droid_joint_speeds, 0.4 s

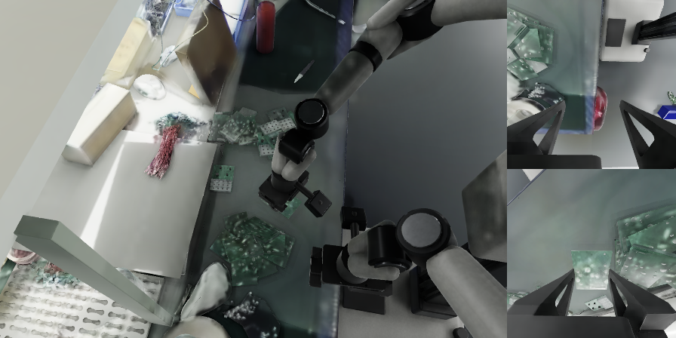R joints -54 23 -72 -86 -33 -4 -71, 431 5 57, -1 1 -100, 48 88 0, 54. L joints -54 74 -75 -141 -6 59 -57, 295 192 140, -3 2 -100, -100 -4 3, 89. Camera 435 379 821, 9 -50 -86, -98 -18 0

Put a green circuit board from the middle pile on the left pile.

[0.04, -0.10, -0.04, 0.14, -0.16, -0.32, 0.09, 0.56, 0.00, 0.00, 0.00, 0.00, 0.00, 0.00, 0.00, 0.01]
